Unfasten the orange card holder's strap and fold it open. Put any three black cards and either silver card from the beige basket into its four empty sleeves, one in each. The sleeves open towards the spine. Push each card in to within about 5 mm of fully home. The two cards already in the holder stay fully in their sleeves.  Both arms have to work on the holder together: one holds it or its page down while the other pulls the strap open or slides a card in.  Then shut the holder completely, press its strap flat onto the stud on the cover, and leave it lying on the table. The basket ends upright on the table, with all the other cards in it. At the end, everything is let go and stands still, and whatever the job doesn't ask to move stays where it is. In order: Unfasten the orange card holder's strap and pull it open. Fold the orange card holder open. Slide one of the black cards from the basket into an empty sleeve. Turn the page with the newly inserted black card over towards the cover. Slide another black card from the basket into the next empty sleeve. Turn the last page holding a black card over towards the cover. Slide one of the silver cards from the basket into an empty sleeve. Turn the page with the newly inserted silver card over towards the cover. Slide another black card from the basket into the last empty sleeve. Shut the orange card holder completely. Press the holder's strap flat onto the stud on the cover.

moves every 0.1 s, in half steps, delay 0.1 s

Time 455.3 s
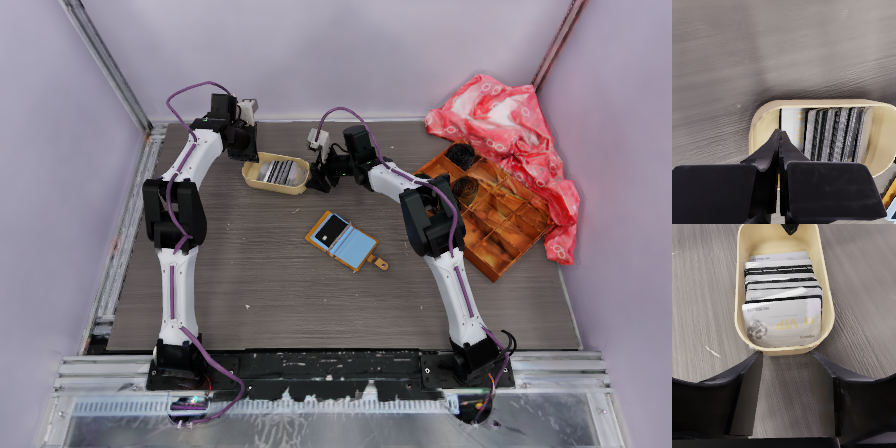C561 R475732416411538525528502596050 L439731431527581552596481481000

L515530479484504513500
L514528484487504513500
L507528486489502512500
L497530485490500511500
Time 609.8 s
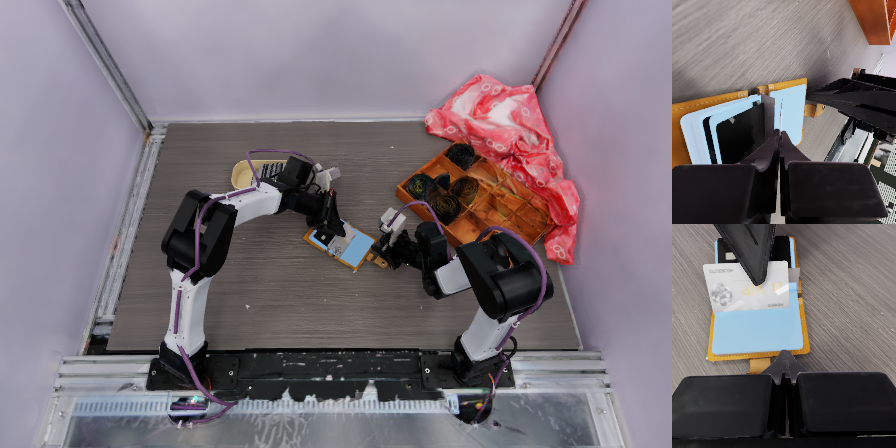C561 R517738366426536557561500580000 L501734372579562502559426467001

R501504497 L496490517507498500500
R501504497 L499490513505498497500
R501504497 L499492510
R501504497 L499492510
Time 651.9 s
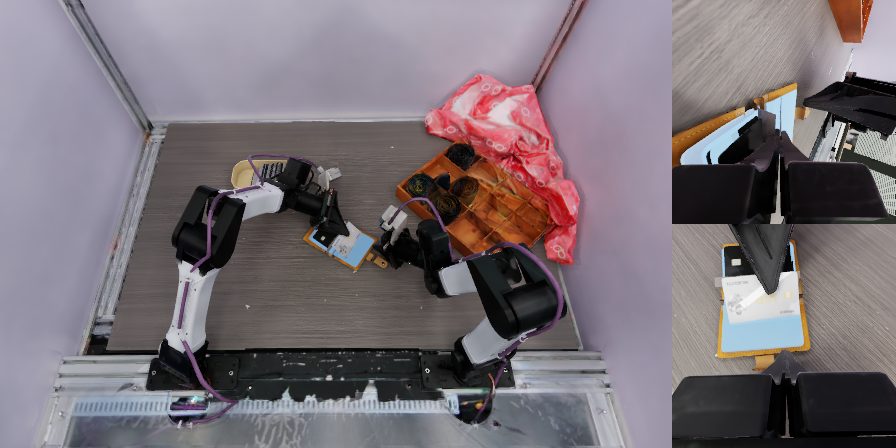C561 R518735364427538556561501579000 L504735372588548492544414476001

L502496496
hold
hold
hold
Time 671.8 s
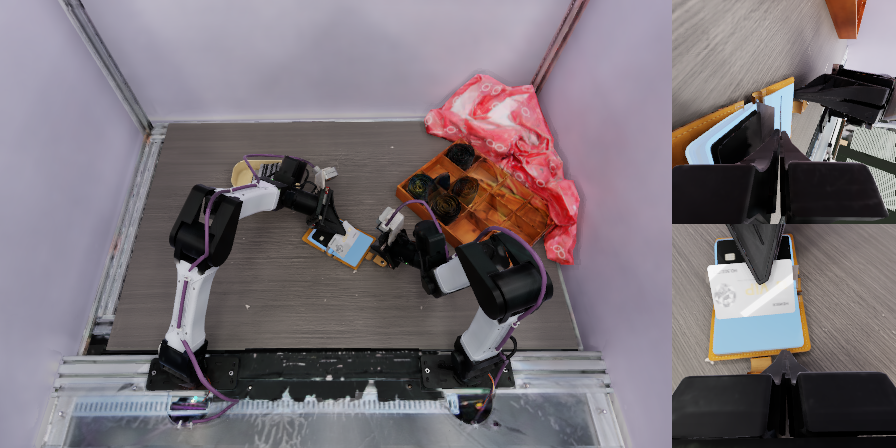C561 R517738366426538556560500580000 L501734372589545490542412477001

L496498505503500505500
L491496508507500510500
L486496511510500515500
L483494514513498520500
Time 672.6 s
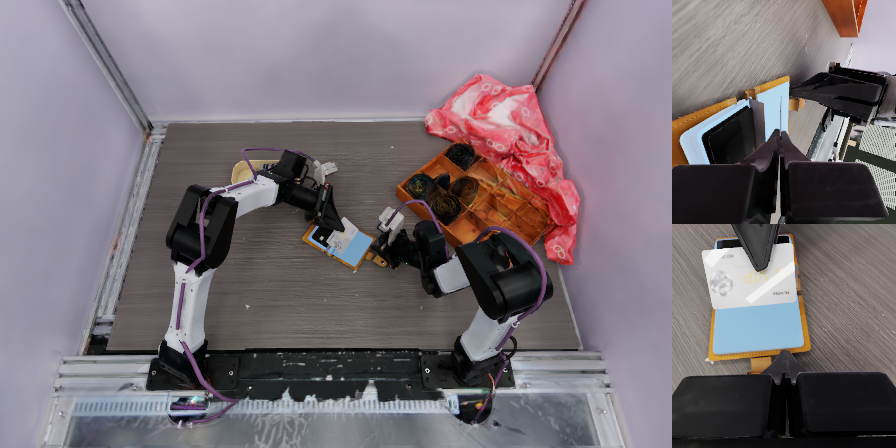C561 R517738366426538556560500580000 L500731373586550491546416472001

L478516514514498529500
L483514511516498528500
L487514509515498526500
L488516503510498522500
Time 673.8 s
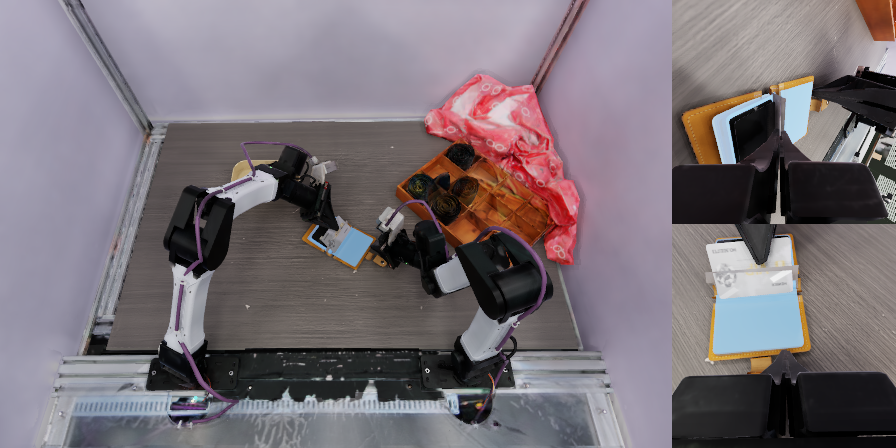C561 R517738366426538556560500580000 L496733376577563497559427466001

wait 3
L504500500
L506502498499502498500
L508506497
L509508496
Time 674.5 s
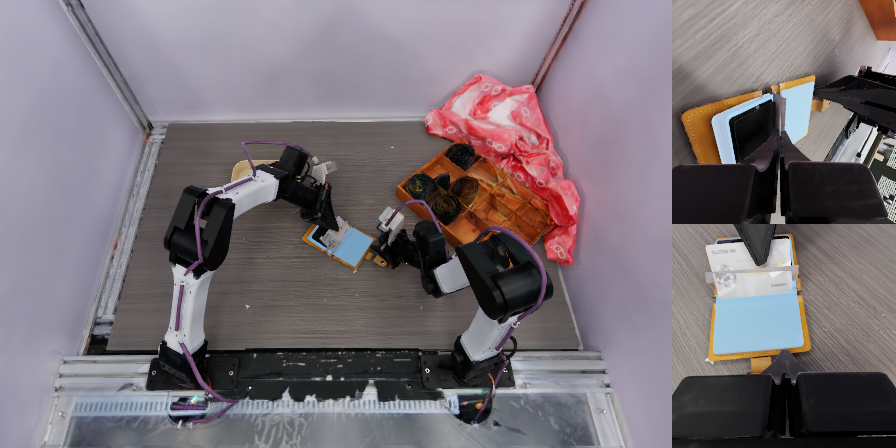C561 R517738366426538556560500580000 L497733376577564498559427465001

L508512495
L507516496
L505518497
L503520498
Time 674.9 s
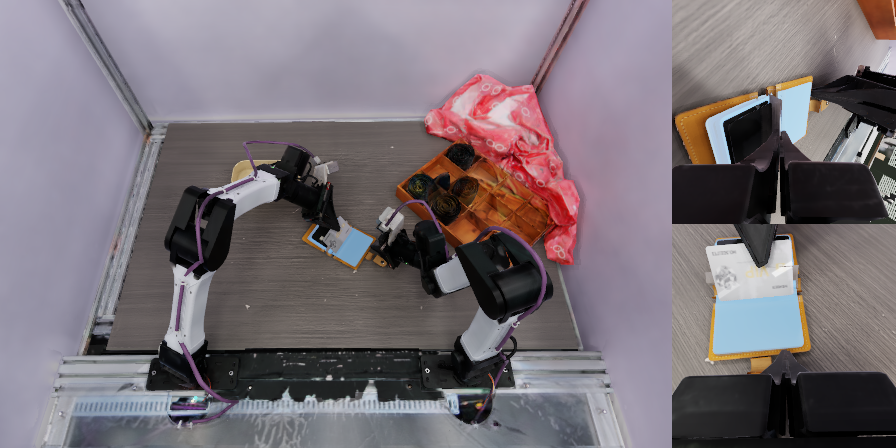C561 R517738366426538556560500580000 L497733375577564497559427465001

L503520498
L503520498
L503520498
L503520498
L503520498
L502520496
L501520494
L498520494494500502500
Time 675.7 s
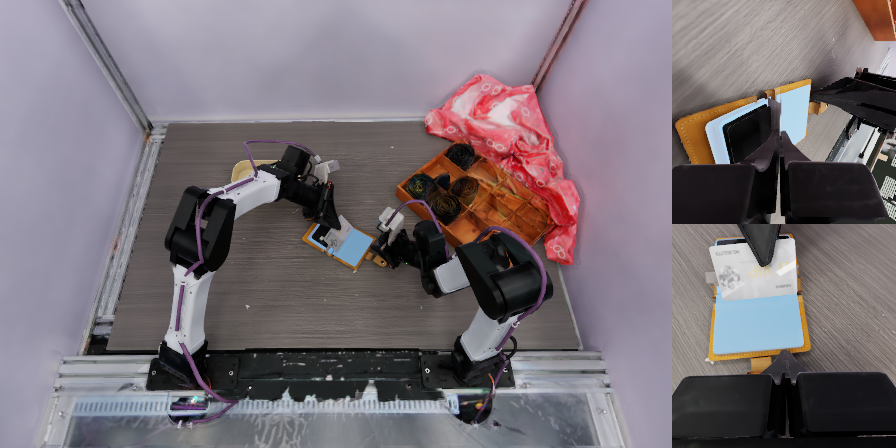C561 R517738366426538556560500580000 L498733376578563498558427463000

L497520492494500502500
L497518492494500502500
L498514494
L498510497
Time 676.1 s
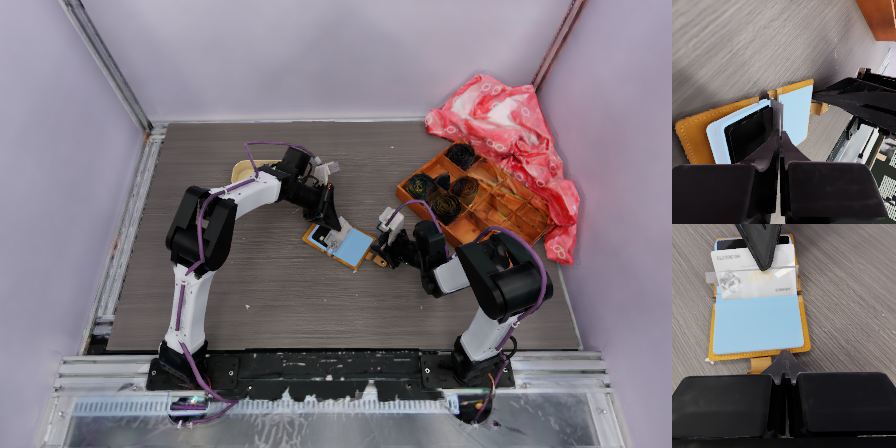C561 R517738366426538556560500580000 L498734376578563498558427465001

L498510497
L498508497
L496508498
L496508498
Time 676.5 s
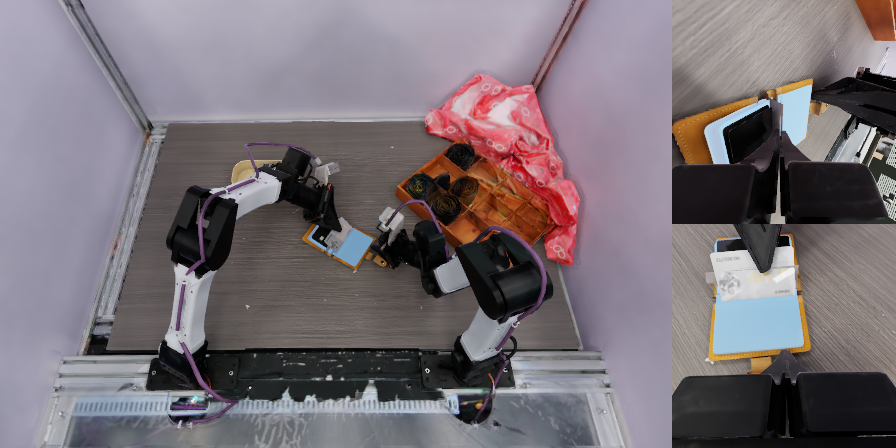C561 R517738366426538556560500580000 L498734375578562497558426465001

L497508499
L496508498
L496508498
L497506499
L497506499
L497506499
L497506499
L497506499
L496500498
L496494498
L494488499
L494484499
L494484499
L496484500
L496484500
L497484502
L497484502
L498484504
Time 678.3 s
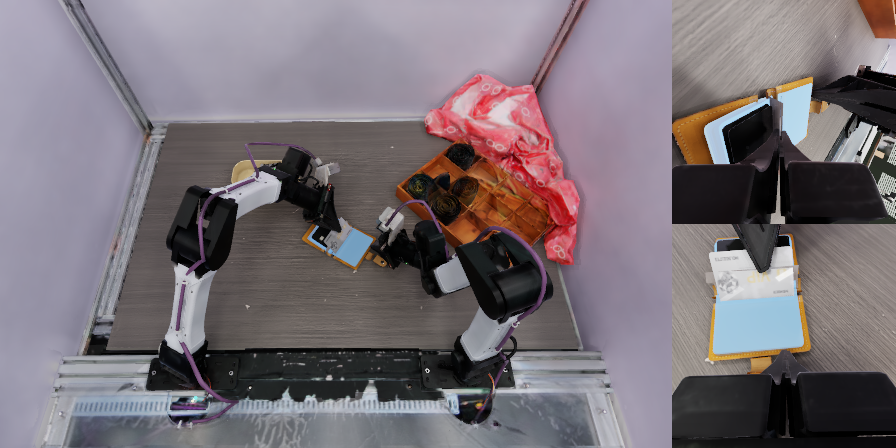C561 R517738366426538556560500580000 L498734375578563496558426465000

L499484503
L500486504
L500486504
L500486504
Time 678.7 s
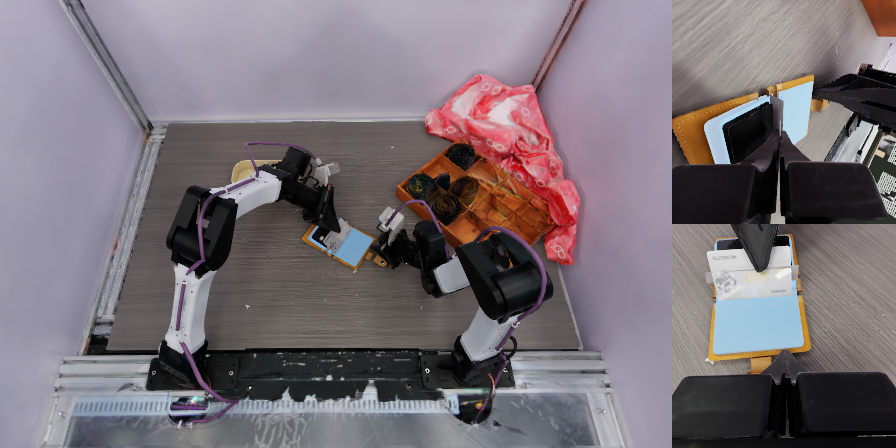C561 R517738366426538556560500580000 L498734375577563496558427465000

L500486504
L502486503
L503486505
L503488505
L505488504
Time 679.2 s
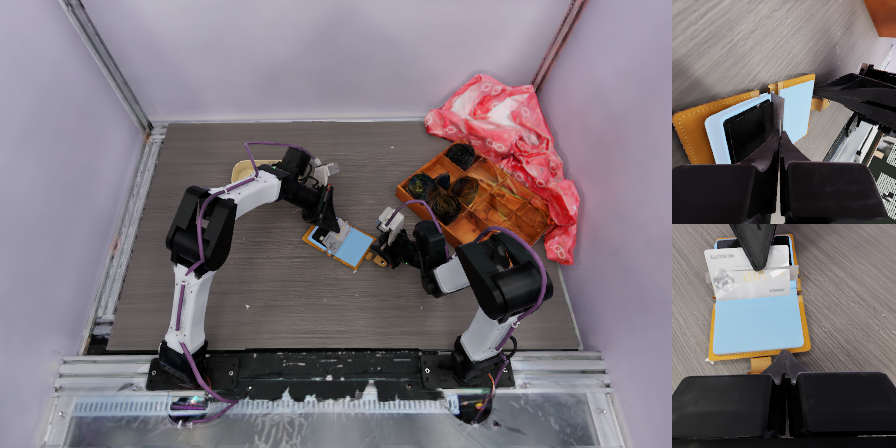C561 R517738366426538556560500580000 L497734374576565496560427466000

L505488504
L505490504
L505490504
L505490504
L505490504
L505492504
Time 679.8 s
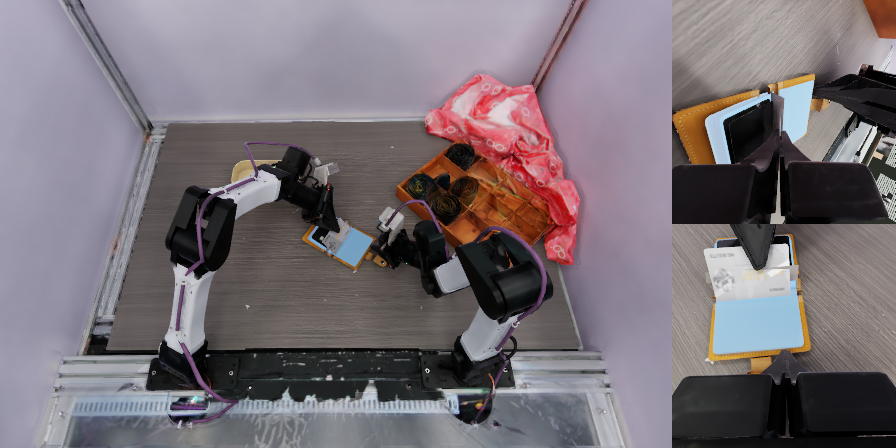C561 R517738366426538556560500580000 L497733375576565496560427466001

L504494502
L504494502
L504496502
L503496501
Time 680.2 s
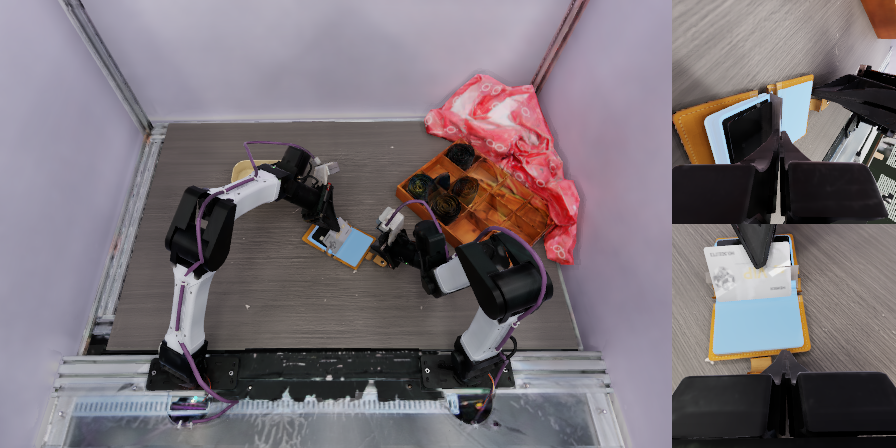C561 R517738366426538556560500580000 L497733375576564497560427466001

L503496501
L502498499
L503498498
hold
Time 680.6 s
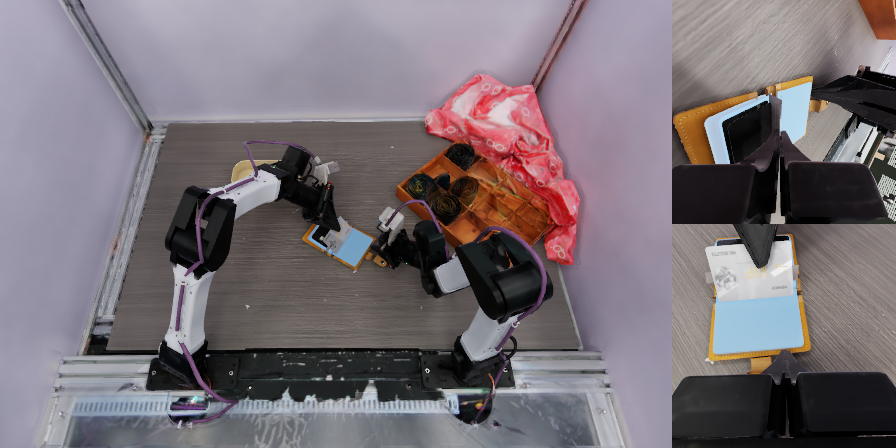C561 R517738366426538556560500580000 L498733375577564497559427465001

L499500498
L496502500
L496504500
L496506500
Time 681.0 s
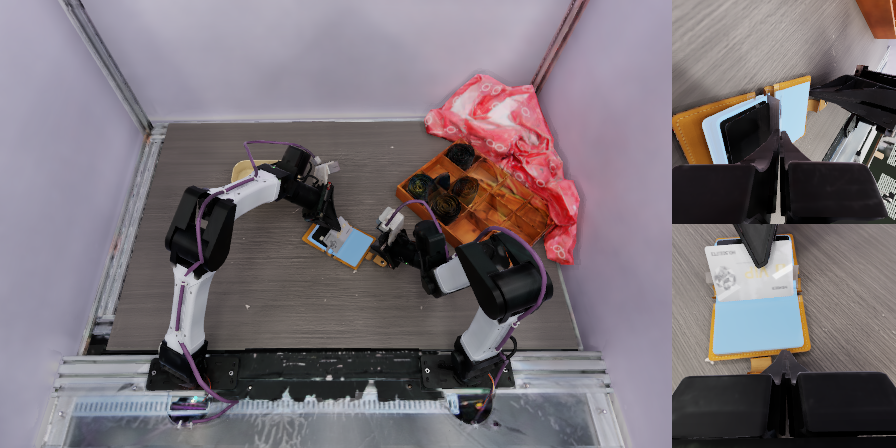C561 R517738366426538556560500580000 L498732375577563496558427465001

L497510499
L497512499
L497514499
L497518499
L496520498
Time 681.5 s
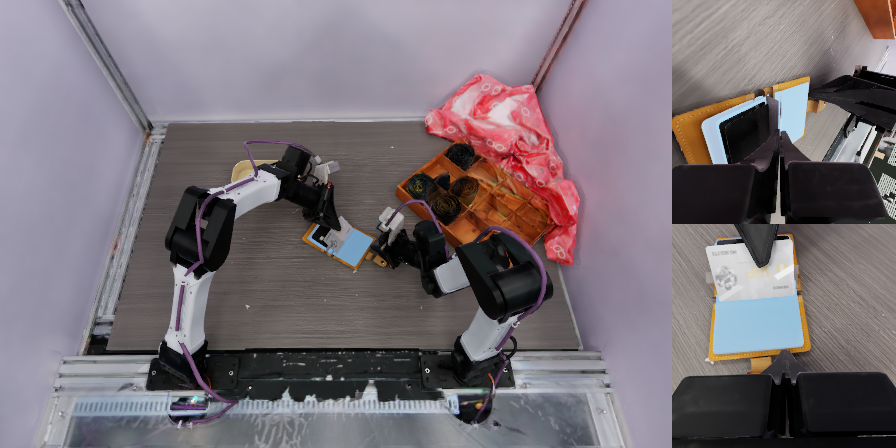C561 R517738366426538556560500580000 L498732375578563497558427465001

L495522496
L495522496
L494522494
L494522494495500503500
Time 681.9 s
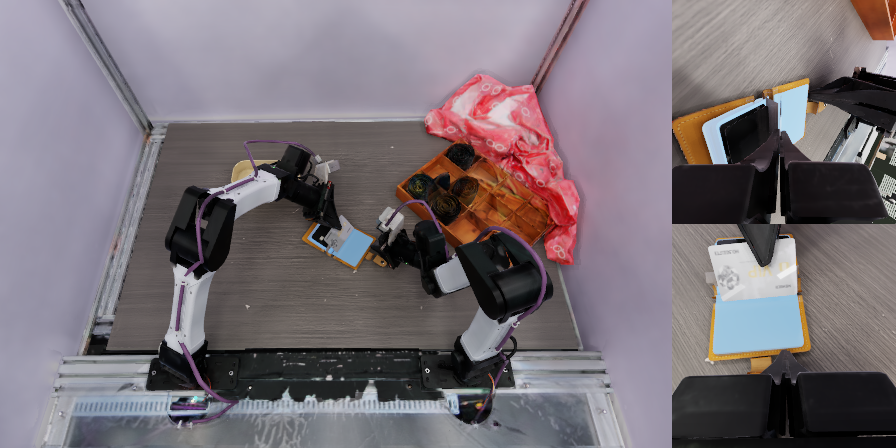C561 R517738366426538556560500580000 L498732376578562498558427464001

L493522493495500503500
L493522493495500503500
L493522493495500503500
L494520494495500503500
L495518496
L496516498
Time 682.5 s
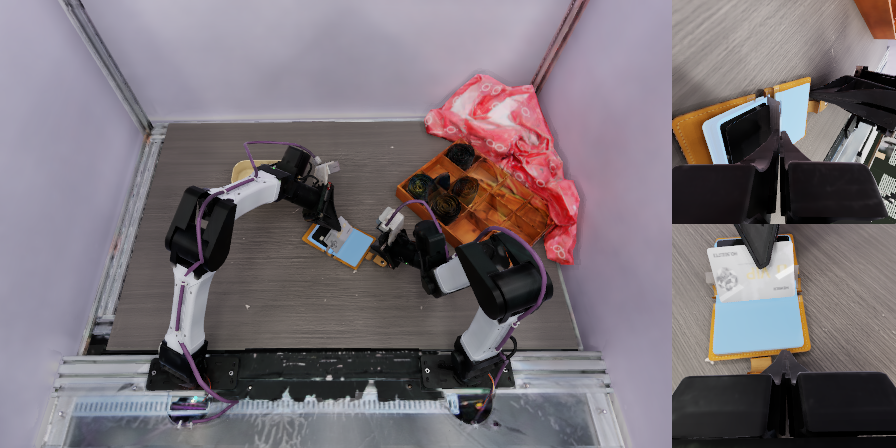C561 R517738366426538556560500580000 L498733375578563497558427464001

L496516498
L496516498
L498514497
L498510497
L499506498
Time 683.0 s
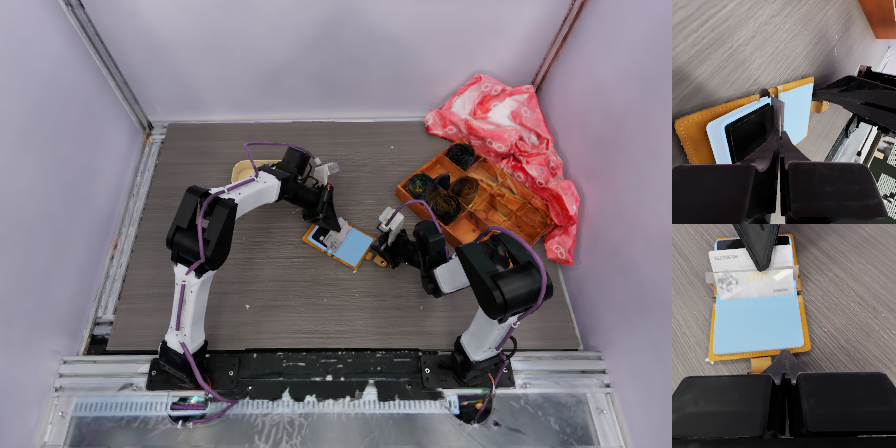C561 R517738366426538556560500580000 L498734375578563496558426465001

L499506498
L499506498
L499506498
L499504498
L499504498
L499504498
L499504498
L499504498
L499504498
L499506498
L499508498
L499510498
L497512499
L497512499
L497512499
L499512498
L499512498
L497512499
L496512500
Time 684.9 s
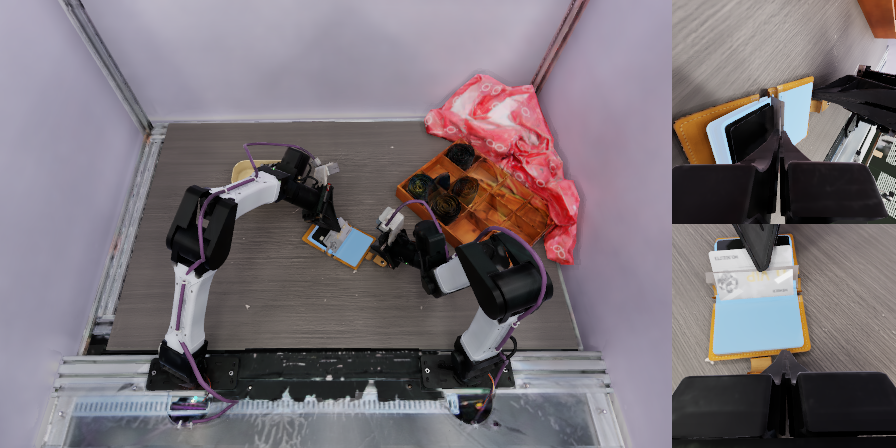C561 R517738366426538556560500580000 L498734375578562496557426465000

L496510500
L496510500
L497510502
L496510500
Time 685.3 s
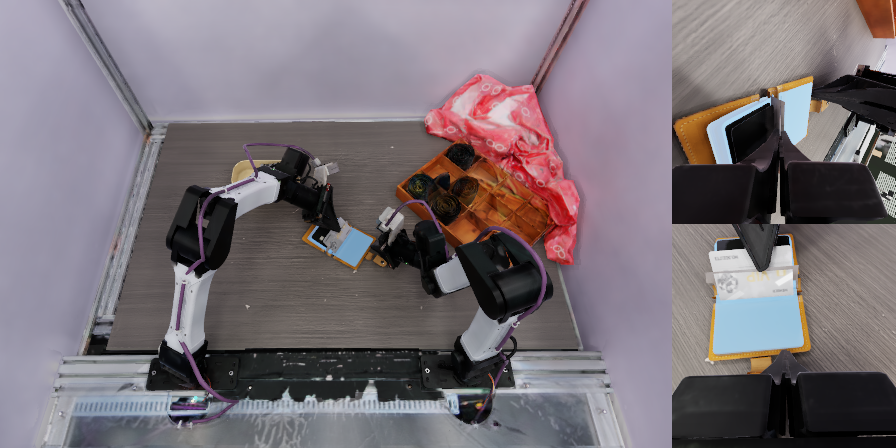C561 R517738366426538556560500580000 L498734375579561496556425466000

L496508500
L497508499
L497508499
L497508499
L497508499
L497508499
L497508499
L497508499
L497508499
L496506500
L494504502
L491504504
L491504504
L492504503
L492504503
L492504503
L492504503
L492504503
L492504503
L492504503
L492504503
L492504503
L492504503
L492504503
L492504503
L492504503
L492504503
L492504503
L496504500499500503500
L499506498498500501500
L502506496497500499500
L504508495496500498500
L506508494495500496500
L506508494495500496500
L507508493495500496500
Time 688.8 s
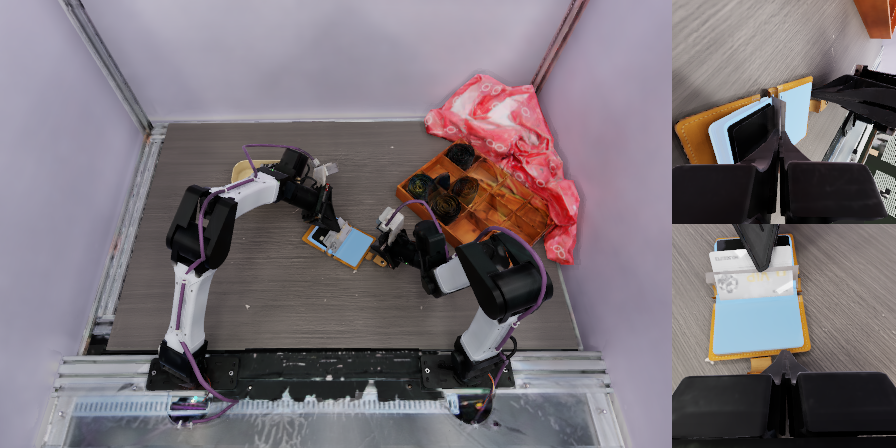C561 R517738366426538556560500580000 L498734375580559495555423467000

L509508492495500496500
L509508492
L507508493
L507506493
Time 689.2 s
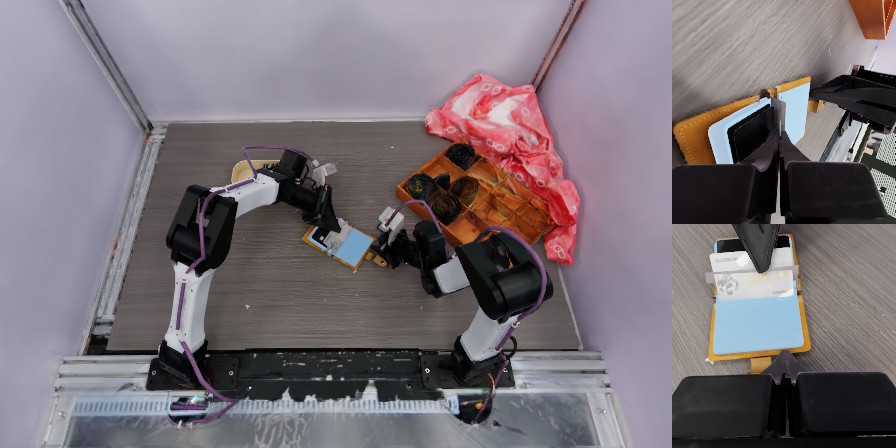C561 R517738366426538556560500580000 L498734375582558495553422468000

L506506494
L506506494
L506506494
L506506494
L506506494
L506506494
L506506494
L506506494
L506506494
L506506494
L507506493
L509506492
L511506491
L512506490
L512506490
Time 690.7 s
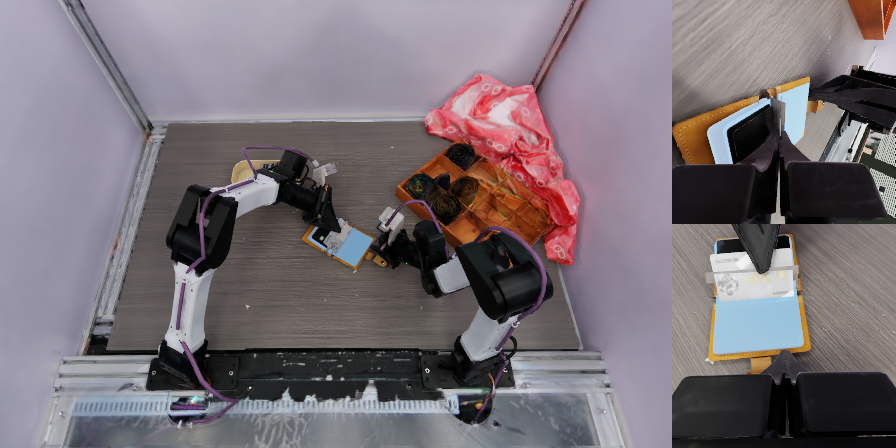C561 R517738366426538556560500580000 L498734375582557495553421469000

L511506491
L511506491
L511506491
L511506491
L511506491
L511506491
L511506491
L511506491
L511506491
L511506491
L511506491
L511506491
L512504490
L512504490
L514504489
L516502487
L514502489
L514504489
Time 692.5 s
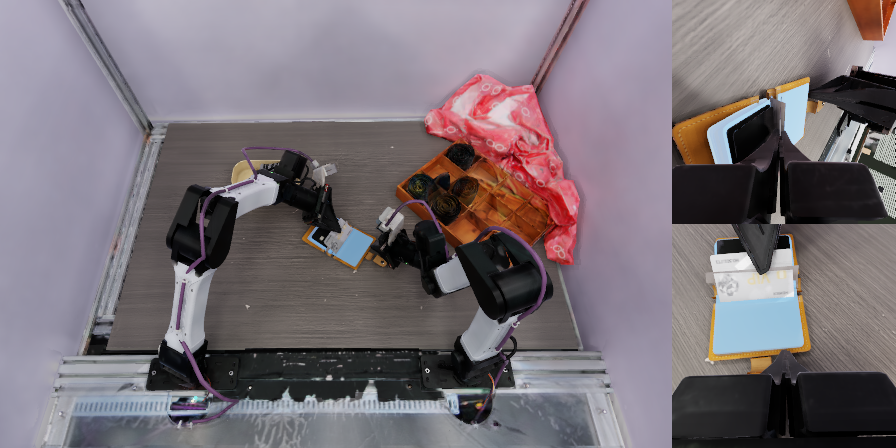C561 R517738366426538556560500580000 L498734375582557495553421469000

L514502489
L514502489
L514502489
L514502489
L514502489
L514502489
L514502489
L514504489
L514502489
L514502489
L514502489
L512504490497502499500
L511506491496502498500
L511506491494502494500
L509508492493502493500
L506508494493502493500
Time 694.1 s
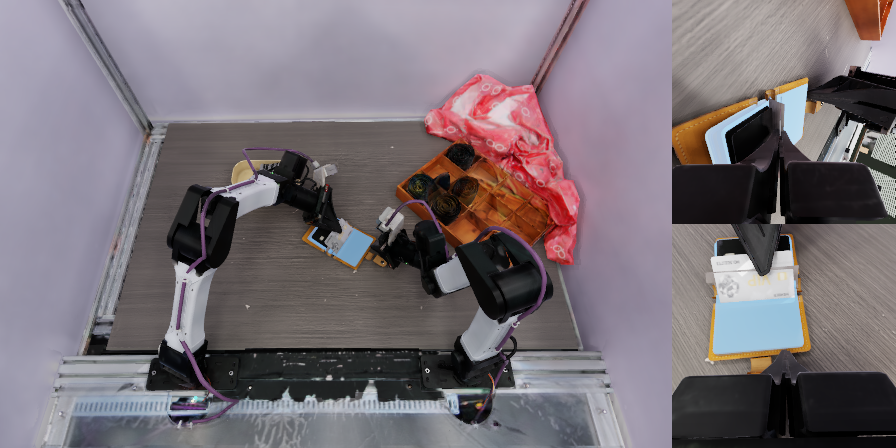C561 R517738366426538556560500580000 L499735375583555494551419470000

L503508493493502493500
L501508494495500496500
L503506493
L503506493
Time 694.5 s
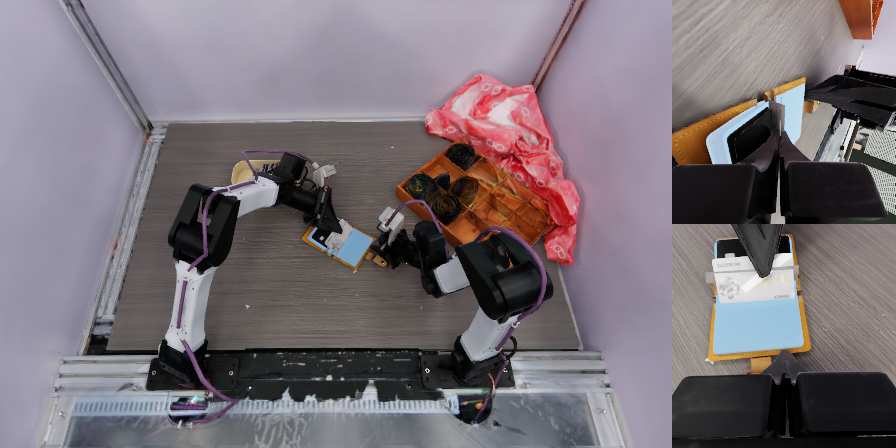C561 R517738366426538556560500580000 L499735375585551492548417472000

L503506493
L503506493
L503506493
L502504496
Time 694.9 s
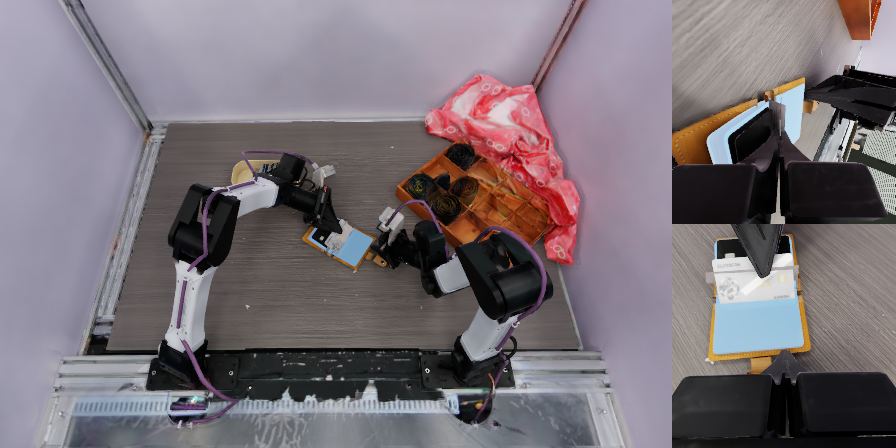C561 R517738366426538556560500580000 L499735374586551492547416472000

L502504496
L502504496
L501504494
L502504496
L501504494
L502504496
L503504493
L505506492498502501500
L505506492
L506506491497502499500
L505506492
L507506493
L507506493
L507506493
L505506492
L506506494
L506506494
L506506494
L506506494
L506506494
L506506494
L506506494
L506506494
L507506493
L509506492496500498500
L509506492
L511506491
L509506492
L509506492
L509506492
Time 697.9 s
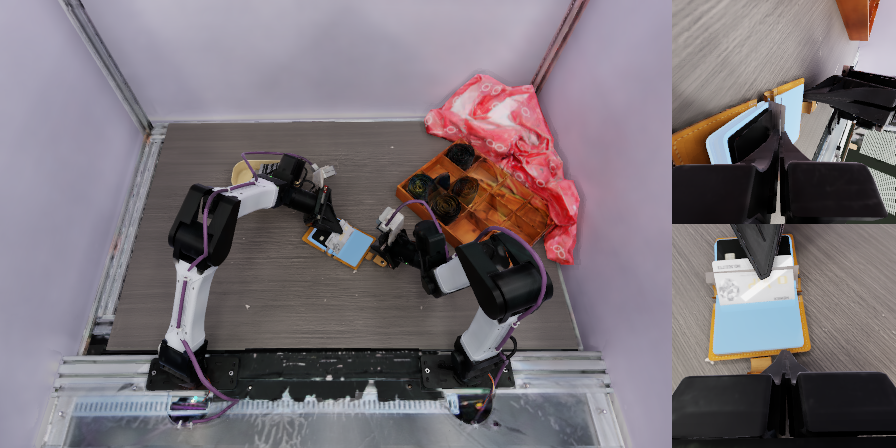C561 R517738366426538556560500580000 L499735374586550492547416473000

L509506492
L509506492
L509506492
L509506492
L509506492
L507506493
L509506492
L509506492
L509506492
L509504492
L509506492498502497500
L511506491
L512506490497502495500
L514506489
L512506490
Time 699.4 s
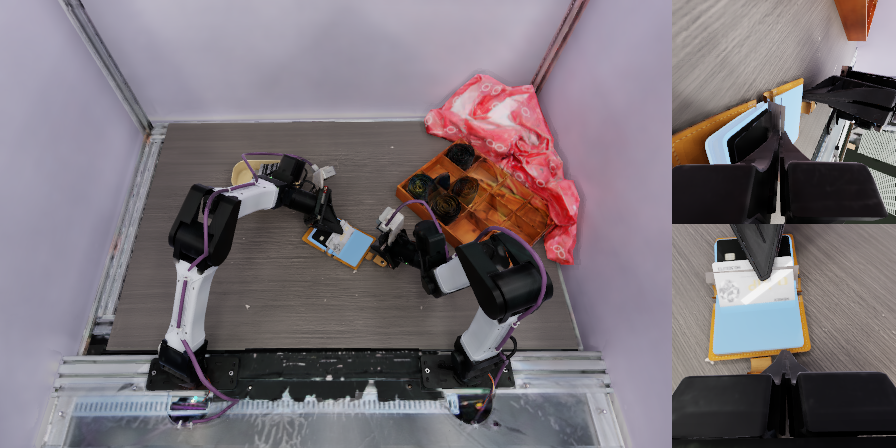C561 R517738366426538556560500580000 L500735374587549492545415474000

L511506491
L511504491
L511506491
L511504491
L511504491
L508504490
L508504490
L509504492
L508506490
L508506490
L509504492
L509504492
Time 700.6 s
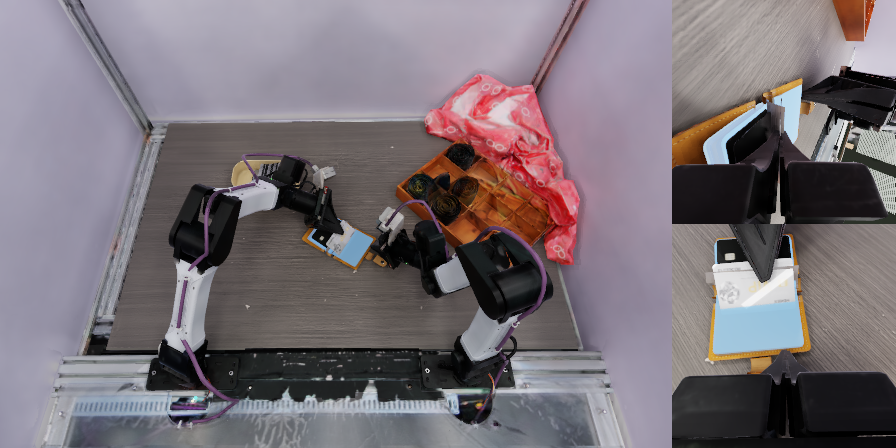C561 R517738366426538556560500580000 L500735374587548492545414475000

L510504489
L511506488496502498500
L514506489
L515506486
L515504486
L513506487
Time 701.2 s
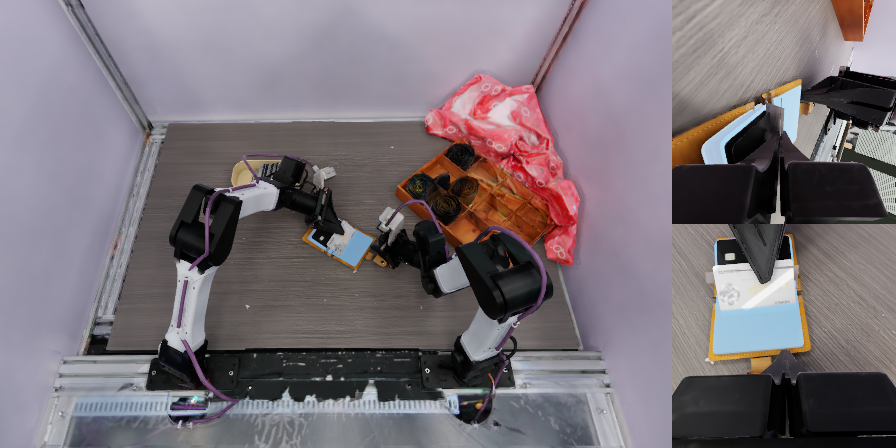C561 R517738366426538556560500580000 L501735374588547492544414475000

L510506489
L510504489
L508504490
L508506490
L508504490
L508504490
L508504490
L508506490
L508504490
L508504490
L508504490
L511504488496502498500
L515504486
L516506485495502496500
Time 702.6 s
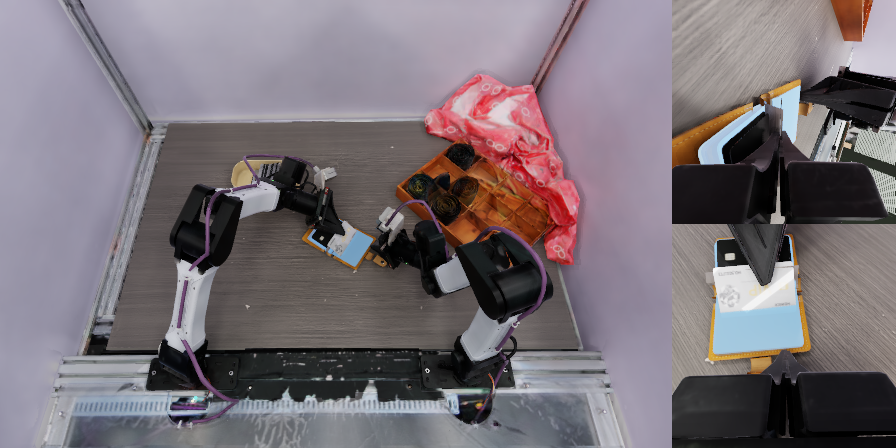C561 R517738366426538556560500580000 L501735373588547492544413476000

L520506482496504493500
L520506482496504493500
L520504482494502494500
L520504482494502494500
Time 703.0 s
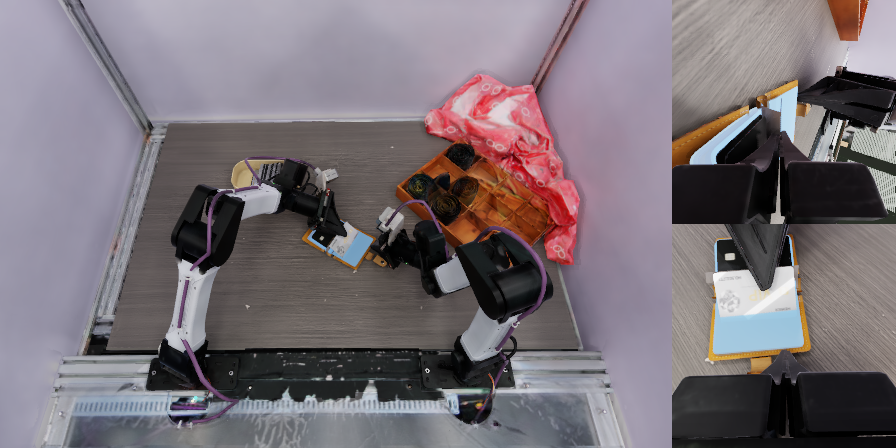C561 R517738366426538556560500580000 L502736372589544491541412477000

L520504482494502494500
L520504482494502494500
L520506482493502493500
L520506482494504494500
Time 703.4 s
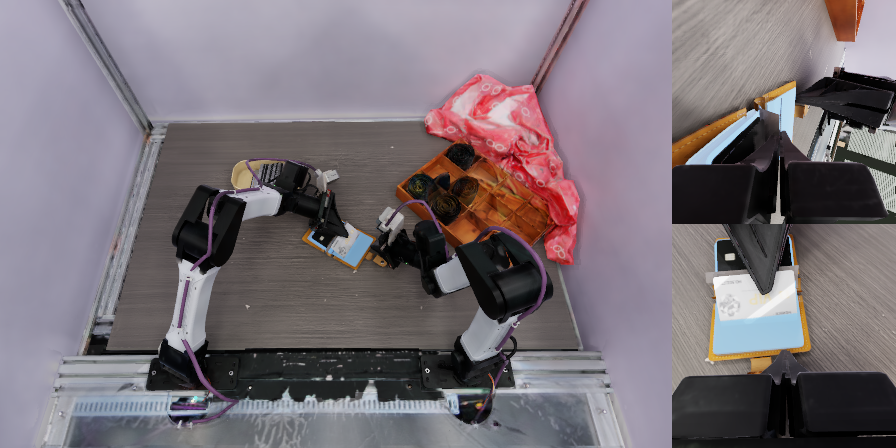C561 R517738366426538556560500580000 L503736372590543491540411478000

L519504481494504494500
L519504481495506496500
L519504481495506496500
L519504481495506496500
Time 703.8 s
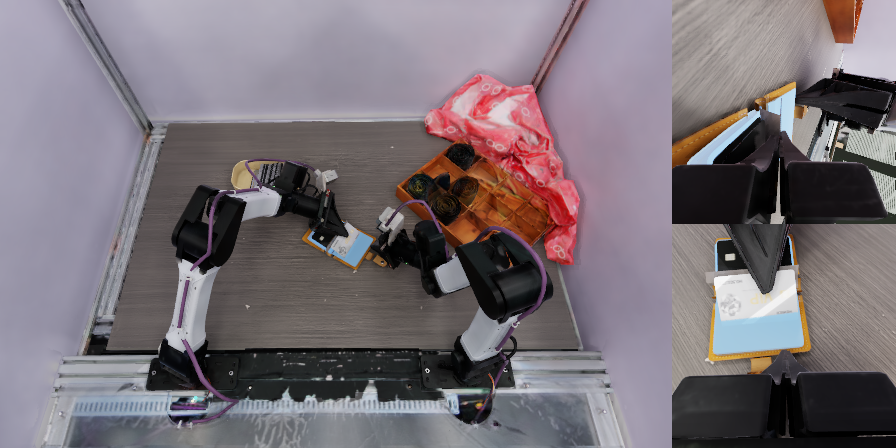C561 R517738366426538556560500580000 L503736372590542491540411479000

L519504481495506496500
L519504481495506496500
L519504481495506496500
L519504481495506496500
L519504481495506496500
L519504481495506496500
L519504481495506496500
L519504481495506496500
L512504482495506496500
L506504484495506496500
L506504484495506496500
L503504486495506496500
L500502488495506496500
L496502491495506496500
L496502493495506496500
L496502493497506495500
L496500493498506497500
L497502492498504497500
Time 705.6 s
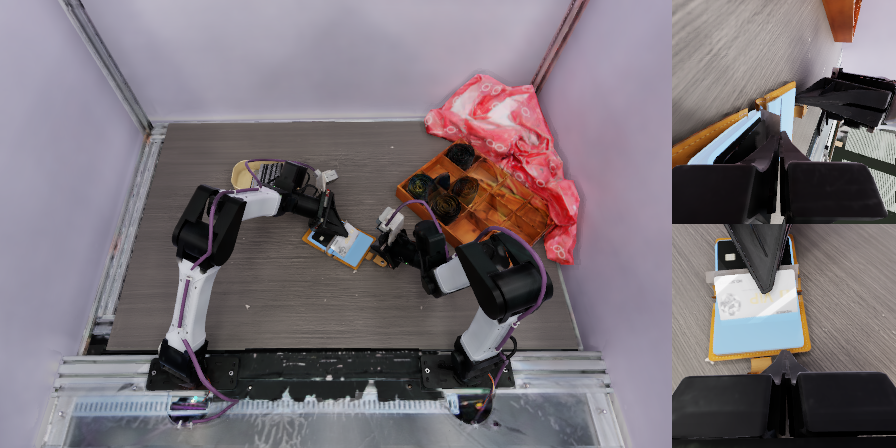C561 R517738366426538556560500580000 L503736372590541491539410479000

L497502492498504497500
L497502492
L497502492496504498500
L497502492496504498500
L497502492496504498500
L497502492498504497500
L497500492
L497502492
L497502492496504498500
L497502492496504498500
R502492499498498501500 L497502492496504498500
R503482498 L497502492
R504472495498496501500 L497502492
R504464495500494500500 L497502492
R501464502 L497502495
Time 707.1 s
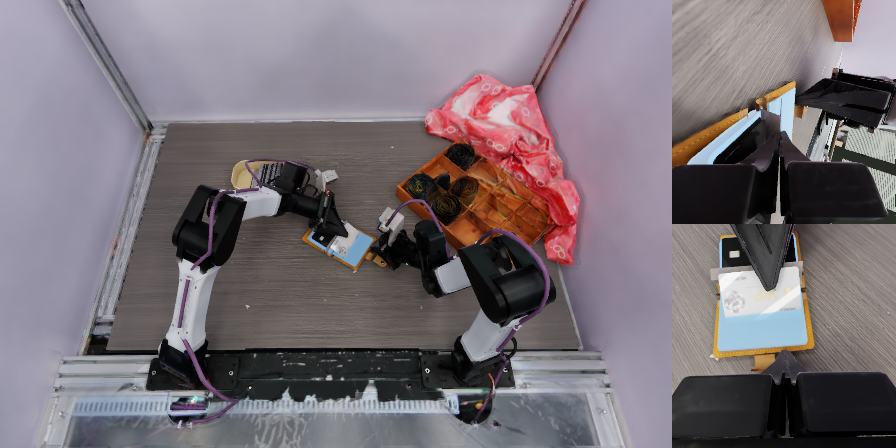C561 R517738364426540554559502581000 L503736372591541490539410478000

R497466507507496503500 L497502495
R494466513510496505500 L497502495
R494464513510498505500 L497502495
R493464514510498505500 L497502495
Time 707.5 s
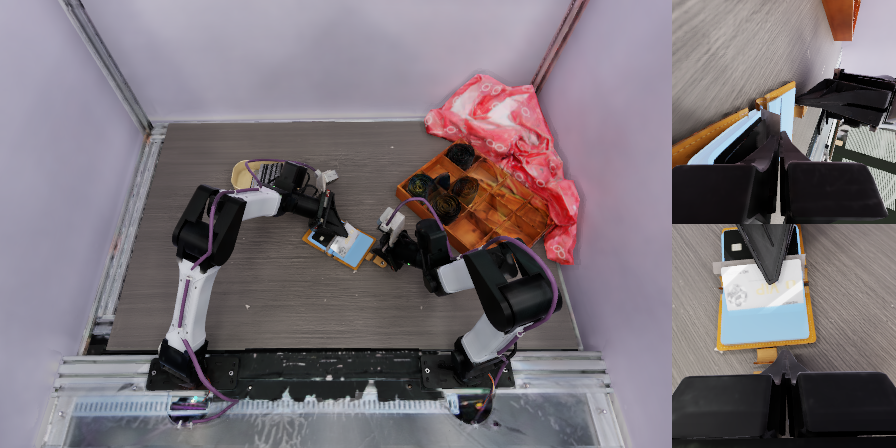C561 R518738363426542552559503581000 L503736372591541490538410478000

R493464514510498505500 L497502495
R494466516513498506500 L497502495
R494468516513498506500 L497502495
R494468516513498506500 L497502495
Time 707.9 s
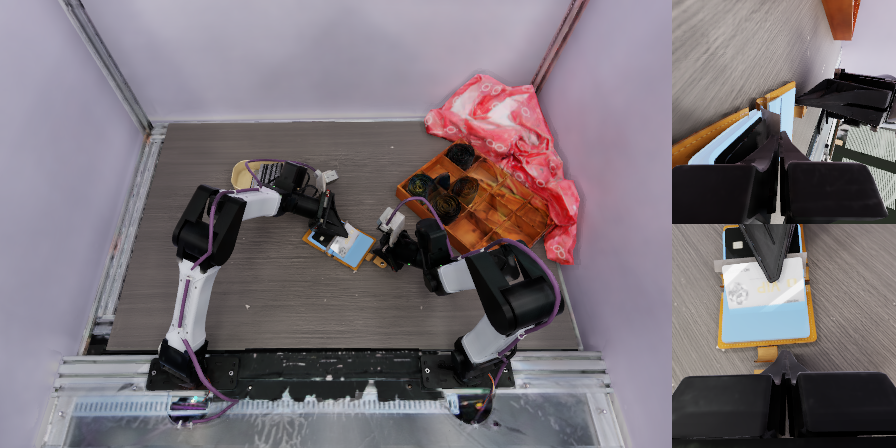C561 R518738362426543552559504581000 L503736372591541490538410478000

R494470516513498506500 L497502495
R494470516513498506500 L497502495
R492472517513498506500 L498502497
R495474518512500504500 L498502497
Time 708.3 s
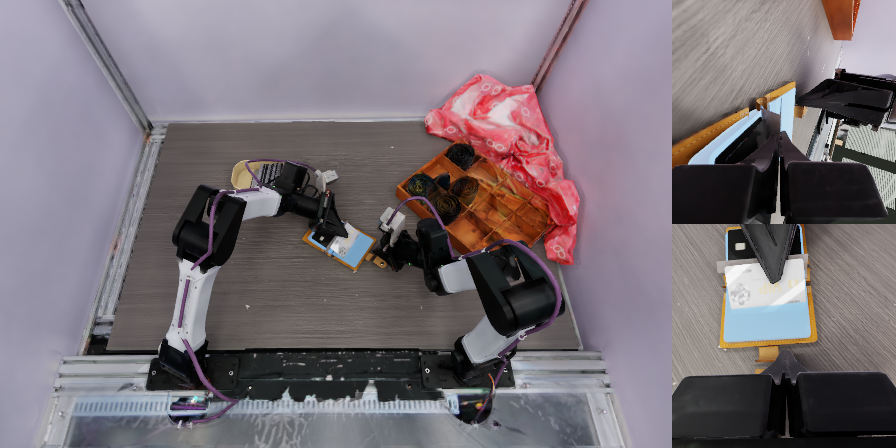C561 R518737362425542551558504582000 L503736372591541490538410478000

R495476518512500504500 L498502497
R498478518511502502500 L498502497
R500484519510504501500 L497502495
R504490517506506498500 L498500497
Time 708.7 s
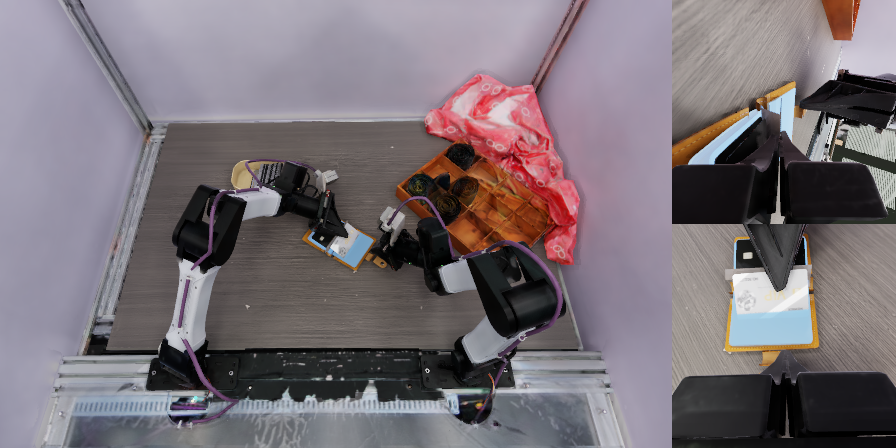C561 R517735362423539550556503583000 L503736372591541490538410478000

R504494514504506500500 L498502497
R503496512503506498500 L498502497
R504500509 L497502495
R504502507 L498500497
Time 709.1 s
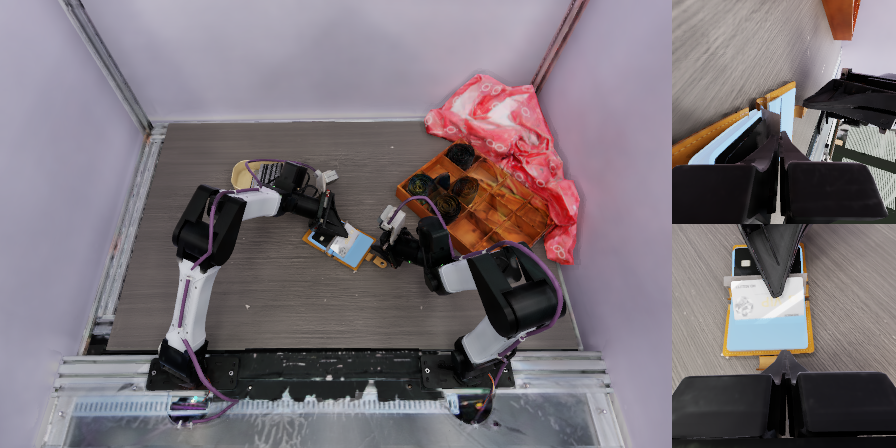C561 R517734364424538552557501582000 L503736372591541490538410478000

R504502502 L498502497
L497502495
L498502497
L498500497
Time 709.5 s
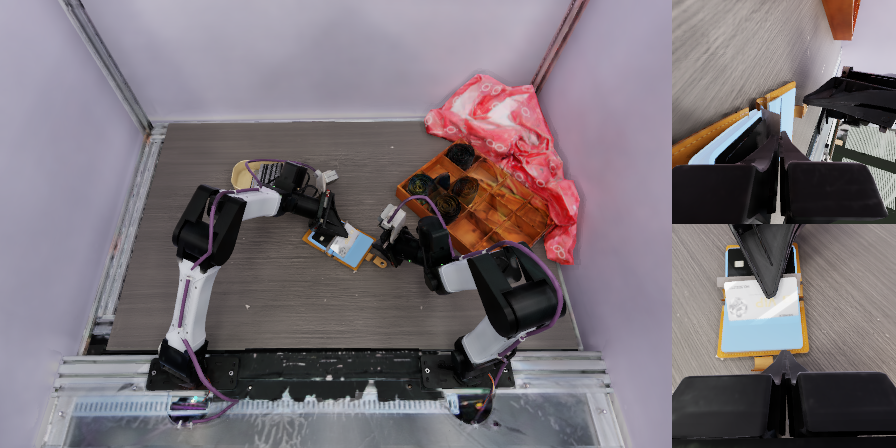C561 R518734365425538554558500581000 L503736372591541490538410478000

R486502504 L498502497
R477504508 L498500497
R473504510 L498500497
R474512507 L498502497
R479518504493500500500 L498502497
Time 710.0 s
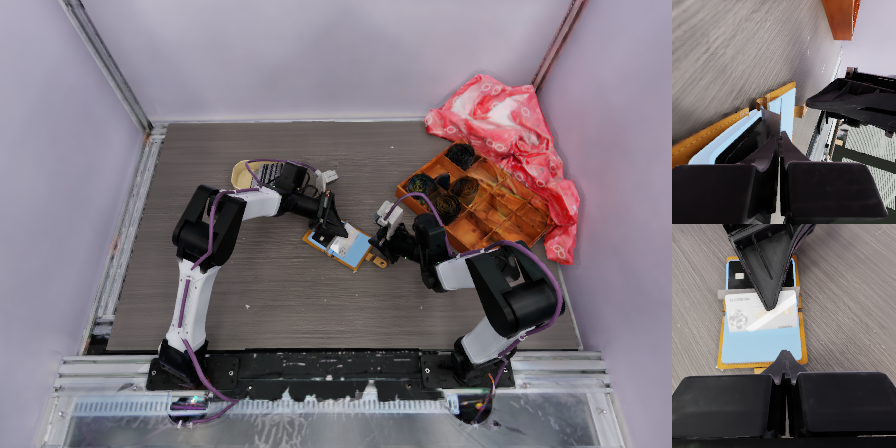C561 R514732367425537554558499581000 L503736372591541490538410478000

R479518504494500499500 L497500495
R479516504 L497502495
R481516503 L498502497
R488520500 L498500497
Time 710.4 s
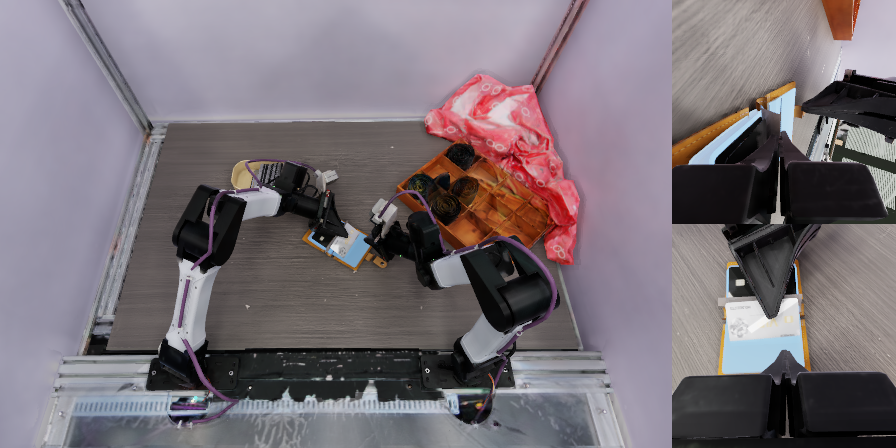C561 R512732368425537554558499581000 L503736372591541490538410478000

R492522498 L498500497
R495524496 L498502497
R495526496 L498502497
R494522494 L498502497
